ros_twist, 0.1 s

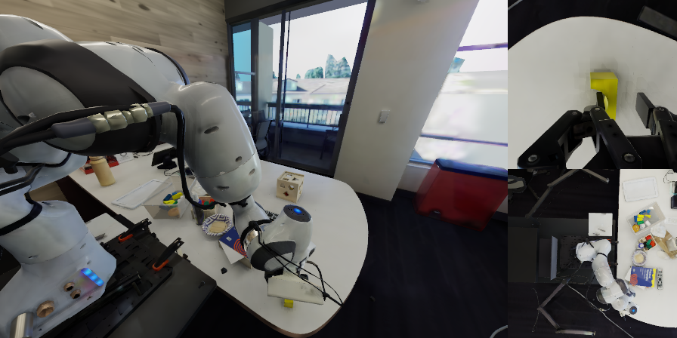R 316 -464 38, -2 2 -100, -37 93 2, 40. Camera -6 -540 655, 78 45 -44, 49 -87 -1

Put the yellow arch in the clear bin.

twist: {linear: {x: 0.000, y: 0.000, z: 0.004}, angular: {x: 0.00, y: 0.00, z: 0.00}}
gripper: {position: 0.040}
